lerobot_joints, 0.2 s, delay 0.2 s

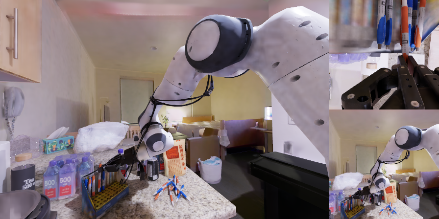R joints 6 27 -10 -113 105 121 -141, 710 135 161, 53 78 -34, -84 55 -7, 9. Camera 113 326 417, 70 -71 1, -71 -70 -2
{"j1.pos": 6.1, "j2.pos": 27.3, "j3.pos": -9.6, "j4.pos": -112.8, "j5.pos": 105.2, "j6.pos": 120.8, "j7.pos": -140.8, "grip.pos": 11}

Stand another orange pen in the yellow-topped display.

{"j1.pos": 5.9, "j2.pos": 29.5, "j3.pos": -9.4, "j4.pos": -110.4, "j5.pos": 105.8, "j6.pos": 120.7, "j7.pos": -140.6, "grip.pos": 0}
